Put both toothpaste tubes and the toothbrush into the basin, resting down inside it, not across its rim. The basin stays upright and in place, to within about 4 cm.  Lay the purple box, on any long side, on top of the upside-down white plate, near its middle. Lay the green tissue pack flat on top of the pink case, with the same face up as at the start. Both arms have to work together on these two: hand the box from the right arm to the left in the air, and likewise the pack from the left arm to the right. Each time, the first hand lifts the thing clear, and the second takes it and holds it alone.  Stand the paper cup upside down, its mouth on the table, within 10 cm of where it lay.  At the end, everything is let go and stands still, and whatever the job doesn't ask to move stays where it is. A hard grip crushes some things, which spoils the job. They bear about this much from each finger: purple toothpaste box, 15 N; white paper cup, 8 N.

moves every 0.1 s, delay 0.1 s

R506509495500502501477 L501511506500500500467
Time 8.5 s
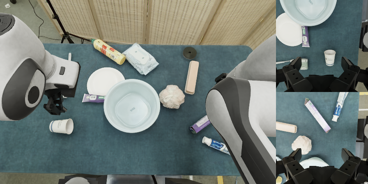C568 R567636293499600502492502400085e561552174 L443636300499600501493501400085e437552181

R513518490500503502477 L502522513500500500467
R525535480501506505481 L504544524499500500470
R534549472502508507491 L506563532498500500479
R541561465502509508500 L508579539497501500488
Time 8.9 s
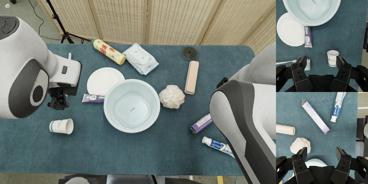C568 R571640291497600501488501401062e561553173 L444640304499600503493503400059e437550186

R544566461503510508500 L510588543497501500500
R545568459503510508500 L511588544496501500500
R544568459504510508500 L512586543496500499500
R542566461503510508500 L511573538496500499500
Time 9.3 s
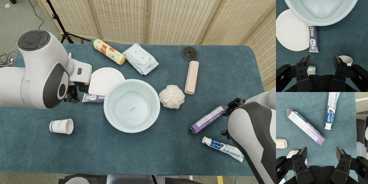C568 R584658281488599503476500403062e560553172 L445662315500600503492503400052e438545208

R541564464503510507500 L510560535497500499500
R534555470501508506500 L509538525
R529547476500506504500 L507522517
R519532485499503502500 L506510510
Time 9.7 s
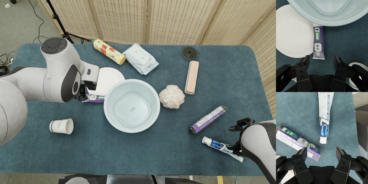C568 R596675270480598508466501406062e560552175 L446678323500600501491501400052e439545229

R512520491 L505504506
R506512496 L505502504
R504507498 L505503502
R503505499 L505504501
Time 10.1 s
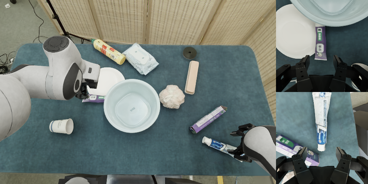C568 R599680268479597508463499407062e563549181 L447679325500600501491501400052e440546232

R503504499 L504504501
R502504498 L503503501
R502503498 L502502501
R501502498
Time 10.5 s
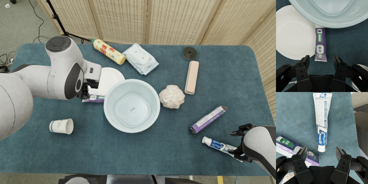C568 R599681268479597508464500407062e563549182 L448680325500600500491500400052e440546233

hold
hold
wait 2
R501510501 L504509500
R502521501500500499500 L508518501
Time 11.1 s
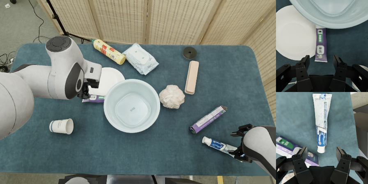C568 R600681268479598508464500407062e564549183 L448680326500600500492500400052e440546234

R502537501499500498500 L512533502
R500549501 L515545501
R499556502497501499500 L512552500
R500558501497501500500 L509554500
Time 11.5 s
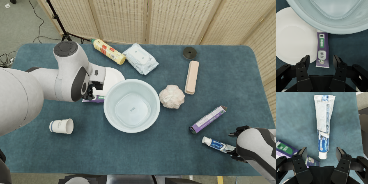C568 R601690268481598510464503407062e569547192 L452688326501600501492501400052e441548240

R501551499496500499500 L504546500
R504542498495500498500 L500536501
R507530500495499497500 L499526503
R508522504497499497500 L498518504
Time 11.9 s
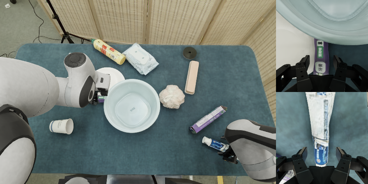C568 R599704267480598509463501407062e576546215 L454702325501600500493500400052e442552252

R506514506498499498500 L498513504
R504508507 L497510503
R500503507499500500460 L497506502500502502460
R496501507500500501460 L497504501500502502460
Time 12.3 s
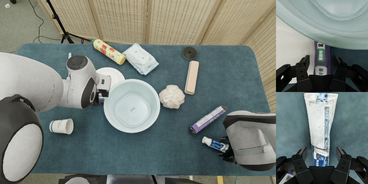C568 R602708266484598506464500407058e573547229 L454706326502600500493500400048e442554256

R494499507501501502460 L497502500501502502460
R493499506501501502460 L496502498500502502461
R493499506501501502462 L496502498500502502468
R492499505501501502471 L496502497500502502471
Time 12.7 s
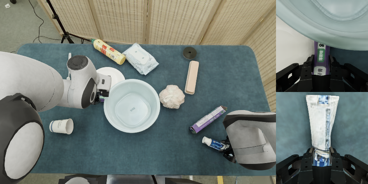C568 R602708266484599506464500407029e573547230 L454706326502600500493500400029e443554256

R492500504501501502472 L496502496500502502472
R491500504501501502472 L496503495500502502472
R491486504501501502472 L485495497
R491472504 L475487499
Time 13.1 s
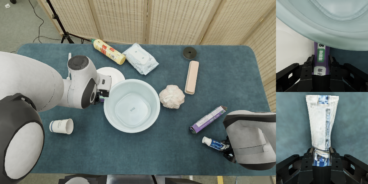C568 R602708266484599506464500407028e573547228 L454706326501600500492500400028e442554256

R491445504e499492379 L461467502
R490419506504503503490e479499343 L450449503
R485401511505492503490e464508331 L459423501
R487388514506481500490e456517335 L474405499
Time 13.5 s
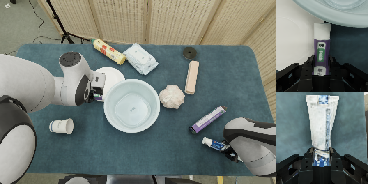C568 R601703266480598501469495405028e575546215 L446700328500600500493500400028e441552251

R482395524506472498490e464520370 L509407490
R473411535506467498490 L537417481
R459443545503463499490 L563446472500501499490
R450469550499459500490 L580472466499498499490
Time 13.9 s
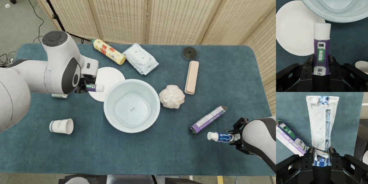C568 R597676274481598502496502400028e569548184 L447676329499600501492501400028e440546234

R448487554497458500490 L586492462498497499490
R448495557495458500490 L586501461498496500490
R450499559495458500490 L580502463498495500490
R452499561495458500490 L576501467499495500490
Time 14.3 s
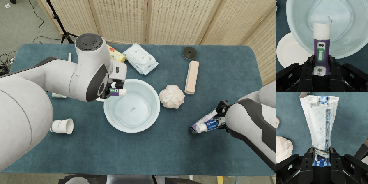C568 R583671289483599497538504408028e573547190 L475673320500600501494501400028e444545226

R457499556495463501490 L562501474499496500490
R461499550495468501490 L550501481499496500490
R473498533495479501490 L529500491499497499490
R482497519495488501490 L514499499
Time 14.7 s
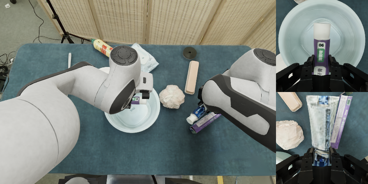C568 R572671304488599491569502428028e572545209 L495673312499600501497501400028e447545225

R488496508496495502490 L503499503
R490494503496498503490 L499498503
R489492501497499504490 L499498503
R489492500497500504490 L498498502
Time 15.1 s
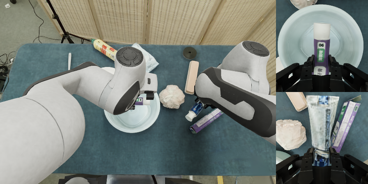C568 R571672307490599488575499433028e570545216 L497673311500600501498501400027e447545226

R490493501498500503490 L498498502
R492496500 L498499502
R495498500 L498499501
R498500499
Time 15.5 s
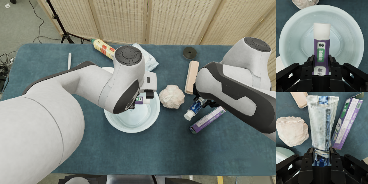C568 R568670308487598486575500433028e570545216 L497673312501600501499501400027e447545226

hold
hold
hold
hold
hold
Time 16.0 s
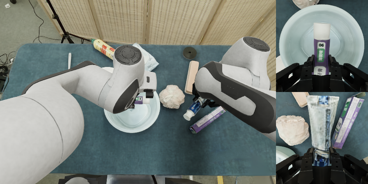C568 R568670308487598486575500434028e570545216 L497673312501600500499500400027e447545226

hold
hold
hold
L500514499500499500490
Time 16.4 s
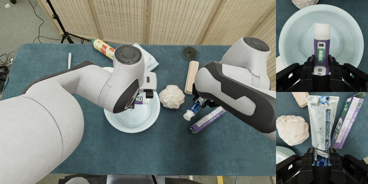C568 R568670308487598486575500434028e570545216 L497673312500600500499500400027e447545227

L499528499500498500490
L499548500500496500490
L499565500501494500490
L498570500502495501490
L498568499502496501490
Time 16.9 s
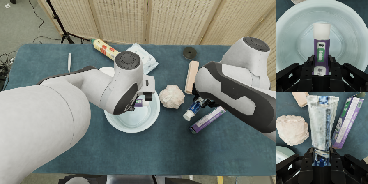C568 R568670308487598486575500434028e570545216 L497684312501600498501498400027e449547235

L499554500502497501490
L500541501502498500490
L501524502503498500490
L503511503503499500490
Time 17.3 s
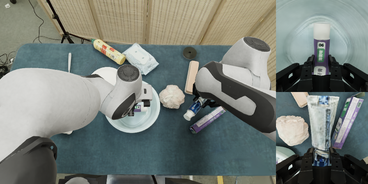C568 R568670308487598486575500433028e570545216 L495701310500600497503497400027e452552249

L503503504504499500519
L504499504504499500519
L503499503504499500519
L502500502504499501512
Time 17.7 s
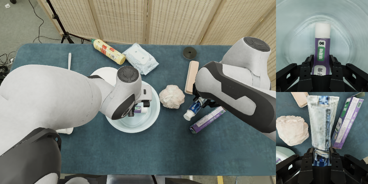C568 R568671308487598486575500433028e570545216 L496702311501600497503497400038e452553251

L502487500
L501473498
L499448498
L496426497
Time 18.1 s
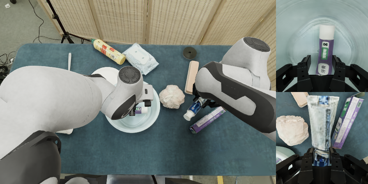C568 R568671307487598485575500433028e570545216 L497700313500600500504500400046e452552248

R487500501 L481417505499499500500
R473500501 L465416513499499500500
R449501501 L445442523499487499500
R428501501500502500490 L431469530498476499500
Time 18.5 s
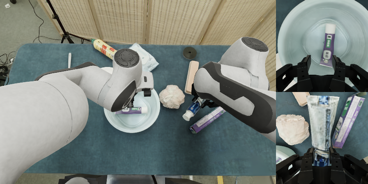C568 R566671307487598485575500434028e569545216 L493678317499600502508502400046e448547234

R412501502 L426493533497467499500
R406502502 L427508535496462498500
R405503502 L431513537496460498500
R406504504 L434515540497460498500
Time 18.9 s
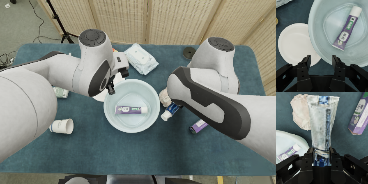C568 R541670307486598485575500434028e566545217 L470673328499600503539503408046e443546232

R409504506500503499490 L435515543497460499500
R411503508500503499490 L435515546498459499500
R418508509500503499490 L434515547498459500500
R423514510 L433515548498460500500
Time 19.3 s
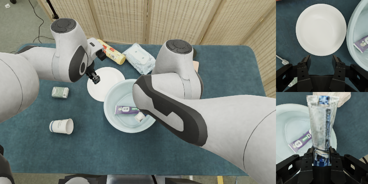C568 R515671306487598486574500433028e560545221 L449676340500600502573501432046e440548241

R440528510 L433515548498460500500
R453540509 L433515548498460499500
R471548508 L434515547497460499500
R482550508 L435515547497460498500
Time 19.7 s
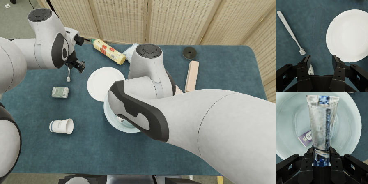C568 R498678306487598486574500433028e551548229 L427679354499600503595502467046e436553253

R488544507 L446513542497465498500
R490538507 L457512537498470497500
R490530506 L477509525498481497500
R489526506 L492506515498489496500
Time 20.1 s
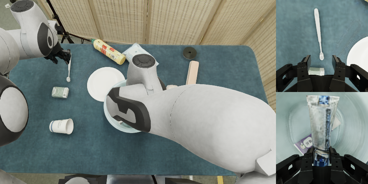C568 R497691307488598485572498431028e545551237 L409682365497600502600503501046e432559263

R490517506 L502503507498495496500
R490510505 L505500503498497496500
R490504505501499502518 L505499501498498496500
R491502504501499502518 L505499501498498496500
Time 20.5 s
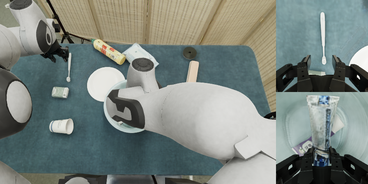C568 R497696307488598485572498431028e543553241 L407683368497600501600503506046e431561266

R491502504501499502518 L504500501499499497500
R492502504501499502510 L503501501
R493488503 L502502500
R496475502
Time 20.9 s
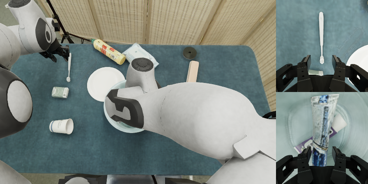C568 R496695308487598486572500431046e543553240 L408683368499600500600501508046e431562267

R502450501
R509427497
R536422494
R561426492
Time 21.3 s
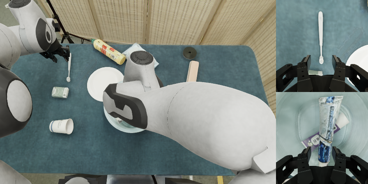C568 R494685310485598487574502432046e546551236 L408683368500600500600500508046e431562267

R586452489498504497539
R601477484498506497539
R606496480497506498536
R606505478497506498526
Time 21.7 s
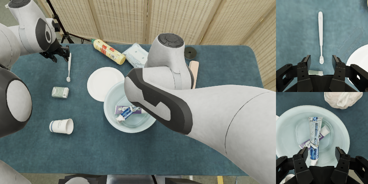C568 R515670312484598488570503429064e558546225 L408683368500600500600500508046e431562267

R602507478497505499516
R599505479498505499507
R596504481498505499500
R595503481498505499500
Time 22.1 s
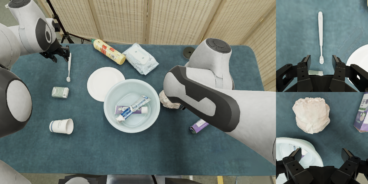C568 R546673311484598488565502424085e565545220 L408683368500600500600500508046e431562267

R594503482498505500500
R593504482498505500500
R590504483497505500500
R587506484496505500500
